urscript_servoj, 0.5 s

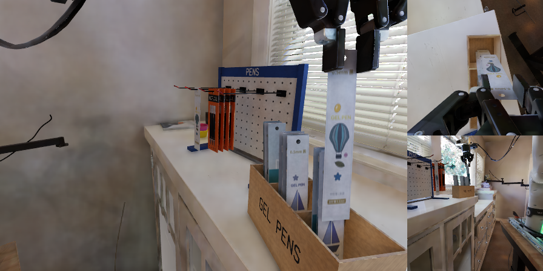R joints -23 3 -16 -90 -10 94 -91, 428 -392 286, -10 -14 -98, -81 58 0, 33. Camera 163 -463 272, 66 70 -27, 73 -68 0
servoj([-0.3961, 0.0442, -0.2713, -1.5689, -0.1698, 1.6353, -1.5927])
rq_move(159)

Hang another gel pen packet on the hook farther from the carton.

servoj([-0.3684, -0.1743, -0.2281, -1.7718, -0.2200, 1.6095, -1.2527])
rq_move(201)
